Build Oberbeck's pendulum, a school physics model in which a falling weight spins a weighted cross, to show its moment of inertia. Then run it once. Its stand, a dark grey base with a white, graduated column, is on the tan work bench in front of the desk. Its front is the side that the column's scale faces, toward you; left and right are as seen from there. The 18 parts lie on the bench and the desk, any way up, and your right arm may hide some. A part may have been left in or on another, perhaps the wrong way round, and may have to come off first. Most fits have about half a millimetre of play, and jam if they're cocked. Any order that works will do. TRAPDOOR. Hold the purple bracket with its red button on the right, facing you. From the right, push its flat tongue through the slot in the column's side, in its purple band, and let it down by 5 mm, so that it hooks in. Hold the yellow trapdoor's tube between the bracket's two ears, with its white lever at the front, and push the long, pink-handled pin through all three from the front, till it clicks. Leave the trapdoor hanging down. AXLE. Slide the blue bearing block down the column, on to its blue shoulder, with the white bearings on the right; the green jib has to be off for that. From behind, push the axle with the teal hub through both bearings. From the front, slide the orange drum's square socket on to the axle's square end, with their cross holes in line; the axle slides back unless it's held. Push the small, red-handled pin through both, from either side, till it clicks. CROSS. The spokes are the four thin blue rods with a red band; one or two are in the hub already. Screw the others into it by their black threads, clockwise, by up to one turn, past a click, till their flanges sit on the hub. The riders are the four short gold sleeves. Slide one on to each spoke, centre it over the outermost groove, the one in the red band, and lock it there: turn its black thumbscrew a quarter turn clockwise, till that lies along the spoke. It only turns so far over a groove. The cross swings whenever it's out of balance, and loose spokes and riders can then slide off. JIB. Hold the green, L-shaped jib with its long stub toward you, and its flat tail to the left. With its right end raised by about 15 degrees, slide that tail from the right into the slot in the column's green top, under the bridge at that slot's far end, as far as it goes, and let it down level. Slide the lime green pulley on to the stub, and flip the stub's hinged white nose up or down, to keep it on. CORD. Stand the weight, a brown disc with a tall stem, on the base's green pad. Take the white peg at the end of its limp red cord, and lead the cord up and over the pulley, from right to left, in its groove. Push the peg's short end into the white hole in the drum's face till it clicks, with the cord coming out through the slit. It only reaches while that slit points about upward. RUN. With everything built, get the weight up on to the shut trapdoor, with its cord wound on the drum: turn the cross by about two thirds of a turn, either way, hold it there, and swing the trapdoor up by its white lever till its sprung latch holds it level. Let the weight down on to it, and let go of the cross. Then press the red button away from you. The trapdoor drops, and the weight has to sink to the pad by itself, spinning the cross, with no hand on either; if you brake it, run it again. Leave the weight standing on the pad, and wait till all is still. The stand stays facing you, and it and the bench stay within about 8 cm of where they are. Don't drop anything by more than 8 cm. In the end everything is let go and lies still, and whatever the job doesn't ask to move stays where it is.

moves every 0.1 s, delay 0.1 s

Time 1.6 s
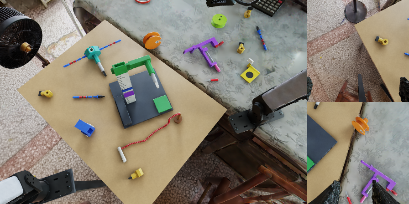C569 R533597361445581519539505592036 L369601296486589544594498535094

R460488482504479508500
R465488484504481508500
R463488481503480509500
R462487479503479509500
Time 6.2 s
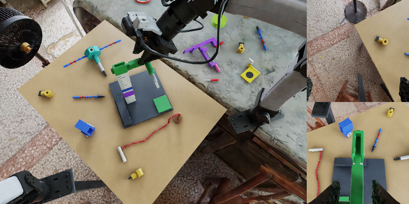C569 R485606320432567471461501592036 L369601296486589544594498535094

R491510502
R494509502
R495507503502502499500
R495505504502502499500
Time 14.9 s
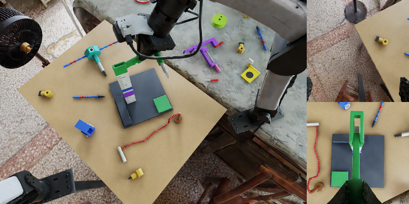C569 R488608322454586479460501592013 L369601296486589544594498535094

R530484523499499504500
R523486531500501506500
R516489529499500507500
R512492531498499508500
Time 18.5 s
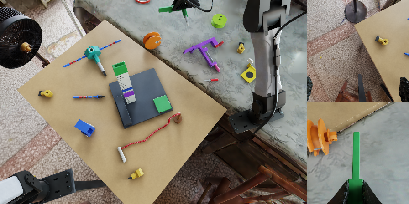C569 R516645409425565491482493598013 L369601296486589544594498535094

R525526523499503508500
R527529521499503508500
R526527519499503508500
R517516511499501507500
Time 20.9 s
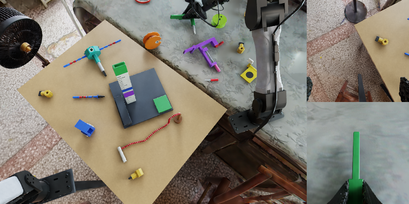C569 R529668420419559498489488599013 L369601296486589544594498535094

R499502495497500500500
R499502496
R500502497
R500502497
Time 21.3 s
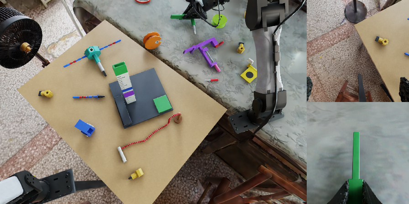C569 R529667420419558497489490599013 L369601296486589544594498535094

R500502498
hold
hold
R500500500500500500514
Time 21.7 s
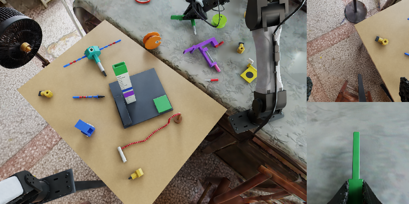C569 R529668419419558497489490599013 L369601296486589544594498535094

R500500500500500500514
R500500500500500500509
hold
hold
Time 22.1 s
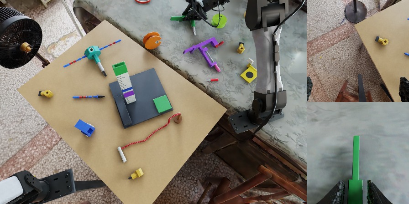C569 R529668419419558497489491599026 L369601296486589544594498535094

hold
R503490500
R506480500501499501500
R511476500
R515473503504499501500
R521472505506499499500
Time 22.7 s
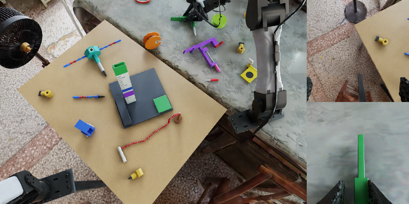C569 R531667417419558494490496599026 L369601296486589544594498535094

R523471505507498498500
R529468500507497497508
R535467494507496496508
R539464487509494494500
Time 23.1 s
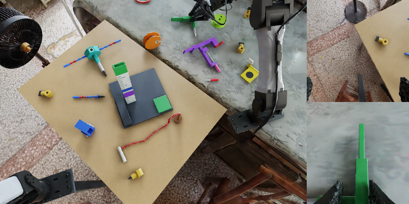C569 R539666416420559492489498599033 L369601296486589544594498535094

R540458483512493492500
R539454478514492491500
R536458471515491489500
R535465467514490488500
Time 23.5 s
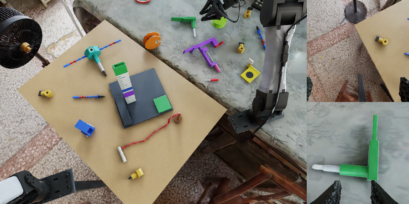C569 R550658411422563493485492599034 L369601296486589544594498535094

R533471467514490488500
R529477464514490488500
R525481460513490489500
R520483465513491490500
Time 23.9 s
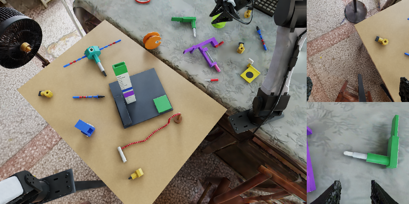C569 R558654398427568491477488597034 L369601296486589544594498535094

R513491471513491491500
R509498475511493492500
R507503478510494492500
R505502484511495493500
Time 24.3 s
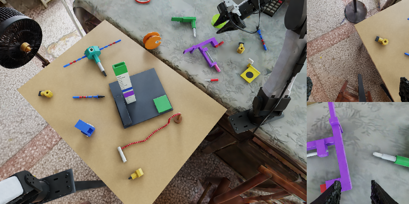C569 R560656386430571488472488595034 L369601296486589544594498535094

R505497494512495494500
R502496500511496495500
R499497504510496495500
R497499502509497495500
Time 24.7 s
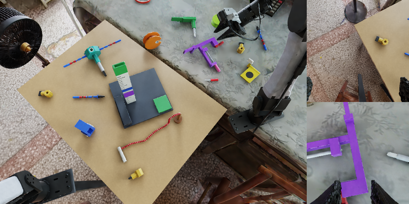C569 R560658383431572489471487595034 L369601296486589544594498535094

R495499502508497495500
R496498503508498496500
R496496504508499496500
R497497504507499496500
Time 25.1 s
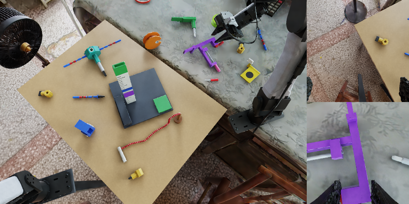C569 R558661382432572488469485594034 L369601296486589544594498535094

R497495504507499496500
R498492505507499496500
R500491505506499496500
R501490505506499496500
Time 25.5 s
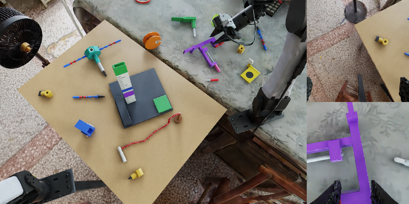C569 R557662381432572488468485594034 L369601296486589544594498535094

R501490505506499496500
R501490505506499496500
R501490505506499497500
R501492504505500498500
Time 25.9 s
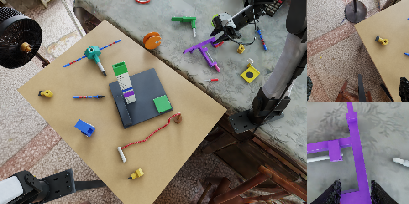C569 R557661382433574490468484593034 L369601296486589544594498535094

R501497503503500498500
hold
hold
hold
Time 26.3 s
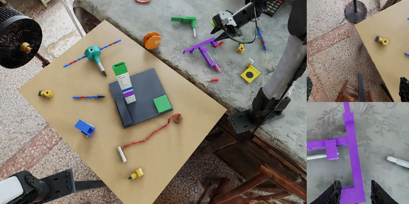C569 R557660383435575492467481592034 L369601296486589544594498535094

hold
hold
R495508502
R491514504500501501500
R489518504
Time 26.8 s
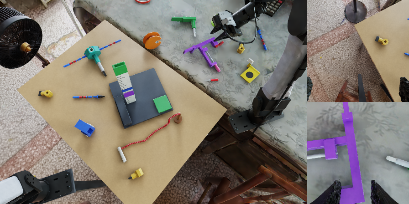C569 R556660384435576494467479592034 L369601296486589544594498535094

R489521500
R490520498497501501500
R491520497496501501500
R493518497496501501500
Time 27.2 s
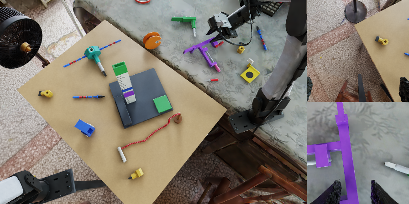C569 R553662384435576495467478592034 L369601296486589544594498535094

R494518496496501501500
R494518495496500500500
R494517494495500500500
R494516495496500501500
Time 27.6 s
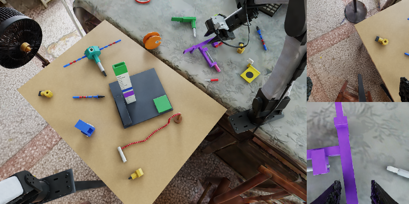C569 R551664383435576495467478592034 L369601296486589544594498535094

R495517495496500500500
R497517495496500500500
R498515496496500500500
R499514496496500500500
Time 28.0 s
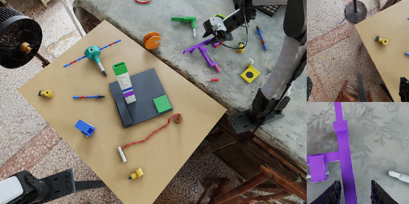C569 R550665383435576495467478592034 L369601296486589544594498535094

R500514496495500500500
R500514496495500500500
R500514496495500500500
R500510497496500500500
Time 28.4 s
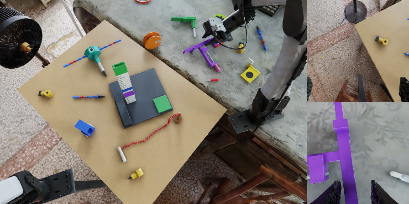C569 R550667382435576493467480592034 L369601296486589544594498535094

R500504498
hold
hold
R500500500500500501495
R499500499500500501495
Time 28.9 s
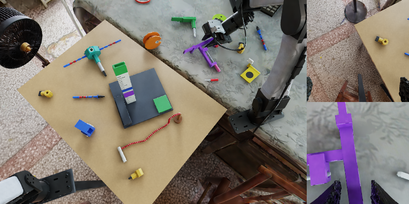C569 R550668382435576492467482593032 L369601296486589544594498535094

R499500500500500501490
R499500500500500501490
R500500500500500501490
R500500500500500501490
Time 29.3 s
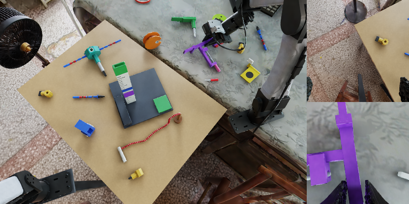C569 R550668382435576492467482593019 L369601296486589544594498535094

R500500500500500501491
R500500499500500500493
R500501499500500500494
R500501499500500500495
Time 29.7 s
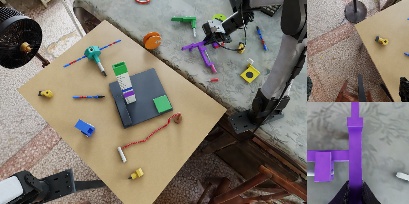C569 R550668382435575492467481592012 L369601296486589544594498535094

R500501499500500500495
R501501499500500500505
hold
hold
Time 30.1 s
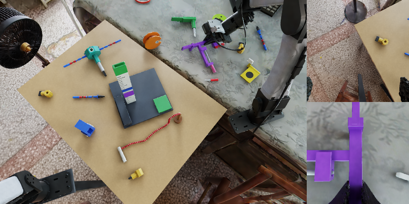C569 R550668382435575492467481592011 L369601296486589544594498535094

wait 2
R501490499
R501478499
R502469497499500499500
R504459495498501497500
R500446493498501496500
R496436490499502495500
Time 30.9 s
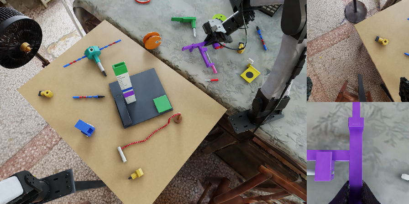C569 R550664380435576488467486593012 L369601296486589544594498535094

R483441485500502495500
R472451479501502495500
R472464480501502495500
R474474477501503495500
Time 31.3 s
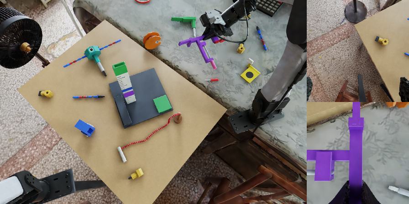C569 R542652375438577488465486593012 L369601296486589544594498535094

R478482473500504495500
R478486473500504495500
R476486474502504496500
R475487476504504497500
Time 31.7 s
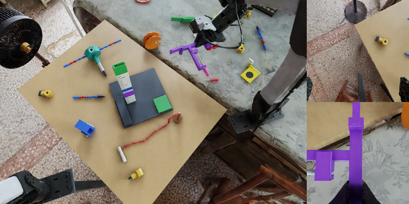C569 R534651363442580483464494593012 L369601296486589544594498535094

R476488475504504498500
R476488476505505499500
R476489477505505499500
R476489477505505500500
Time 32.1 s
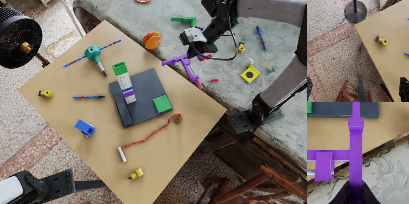C569 R527653350446582480464499593012 L369601296486589544594498535094

R475491478504505500500
R474493478504504501500
R473494478504503501500
R478492487505503502500
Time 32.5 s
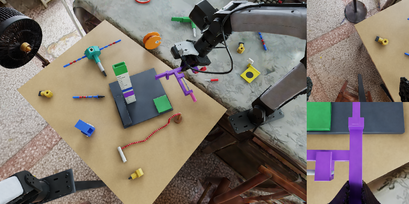C569 R521656338450583476463504593012 L369601296486589544594498535094

R476487492506504504500
R475483496507504505500
R473481495507502506500
R475480497507502506500
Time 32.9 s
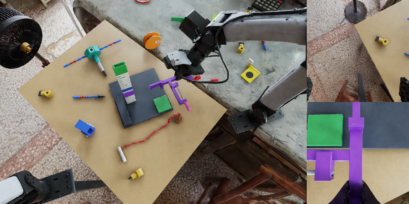C569 R515657331451583474462506592012 L369601296486589544594498535094

R481481503507502506500
R482482506507503506500
R482482507507502506500
R480483506507502506500
